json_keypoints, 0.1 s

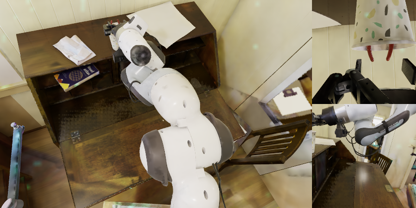R 783 313 384, 85 36 -40, -38 92 2, 66. Camera 58 185 1017, 47 -9 -88, 5 -99 13
{"arm": {"points": [681.6, 269.7, 431.1, 799.5, 273.0, 382.8, 766.8, 352.2, 384.5]}}

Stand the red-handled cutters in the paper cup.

{"arm": {"points": [638.3, 251.8, 462.2, 750.2, 250.8, 401.5, 718.4, 330.2, 401.8]}}
